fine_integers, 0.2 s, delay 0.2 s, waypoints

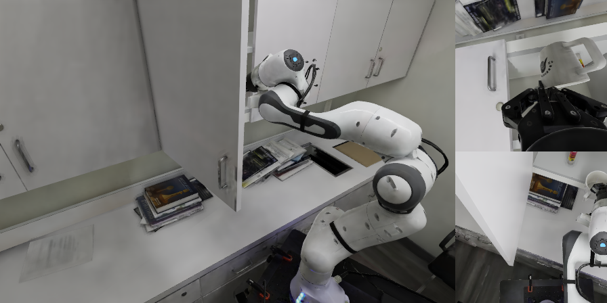R 497 -211 670, 76 -33 -56, 49 86 15, 10. Camera -58 636 1056, 48 -67 -56, -81 -59 0
49710,-21113,66956,6298,20694,-1374,955

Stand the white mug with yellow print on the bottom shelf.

57861,-23863,66956,5995,20547,-1132,23
